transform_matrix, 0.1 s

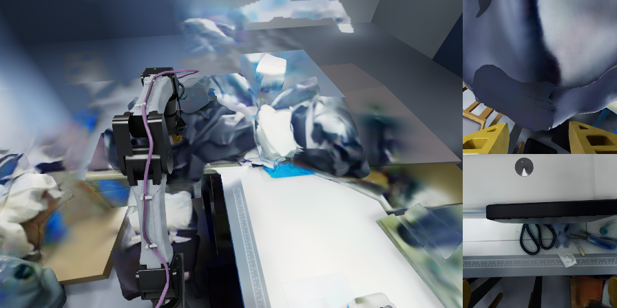R 272 -201 321, 47 1 -88, -1 -100 -2, 93. L 18 596 147, -17 5 -98, 91 40 -14, 38. Camera 135 -2 701, 11 67 -73, 99 -17 0
right matrix: 0.883 -0.008 0.470 0.272 -0.016 -1.000 0.013 -0.201 0.470 -0.019 -0.882 0.321; gripper: 0.093
left matrix: -0.383 0.907 -0.173 0.018 0.917 0.396 0.047 0.596 0.111 -0.141 -0.984 0.147; gripper: 0.038

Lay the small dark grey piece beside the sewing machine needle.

right matrix: 0.883 -0.008 0.470 0.272 -0.017 -1.000 0.013 -0.201 0.470 -0.019 -0.882 0.321
left matrix: -0.379 0.901 -0.212 0.014 0.923 0.385 -0.012 0.583 0.071 -0.201 -0.977 0.145
